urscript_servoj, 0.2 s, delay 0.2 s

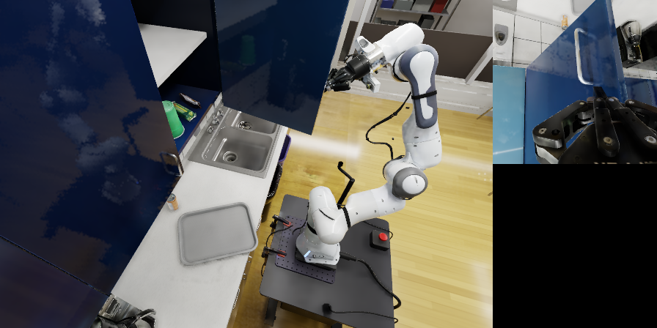R joints 19 -66 -39 -88 1 75 -43, 136 -274 756, 73 41 -55, -46 88 5, 1. Camera 163 588 1287, 20 -61 -76, -95 -30 0
servoj([0.3301, -1.1507, -0.6743, -1.5438, 0.0132, 1.3153, -0.7429])
rq_move(254)

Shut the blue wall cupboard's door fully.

servoj([0.2099, -1.1906, -0.5346, -1.7905, 0.0658, 1.5334, -0.6793])
rq_move(255)
